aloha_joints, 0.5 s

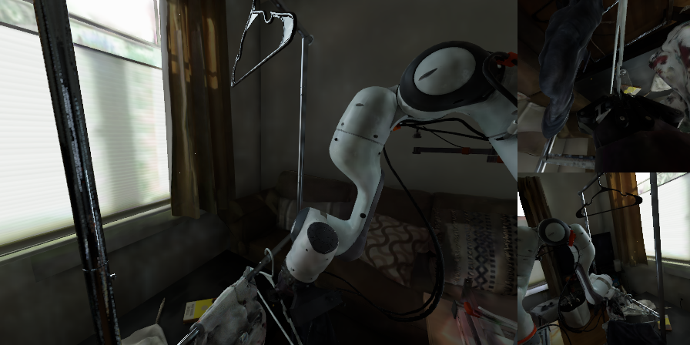R joints -6 30 10 -130 -112 160 135, 534 45 292, 44 -22 -87, 45 89 0, 7. Camera 260 510 802, 60 -78 -18, -80 -60 -1
[-0.113, 0.529, 0.174, -2.273, -1.947, 2.800, 2.365, 0.08]

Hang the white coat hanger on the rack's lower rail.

[-0.104, 0.547, 0.177, -2.273, -1.988, 2.767, 2.426, 0.00]
